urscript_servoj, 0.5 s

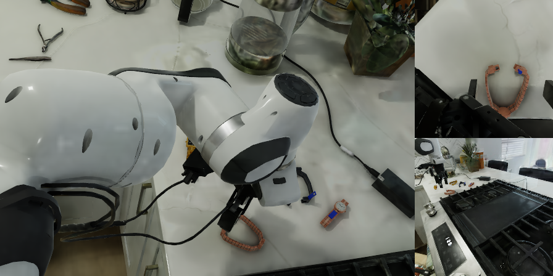R joints 33 10 -43 -117 8 124 65, 565 -83 63, -3 -1 -100, 98 18 -3, 80. Camera 75 -217 869, 56 28 -78, 64 -74 20
servoj([0.5836, 0.1816, -0.7539, -2.0431, 0.1370, 2.1637, 1.1418])
rq_move(26)

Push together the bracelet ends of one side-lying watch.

servoj([0.5810, 0.1841, -0.7492, -2.0631, 0.1599, 2.2142, 1.0997])
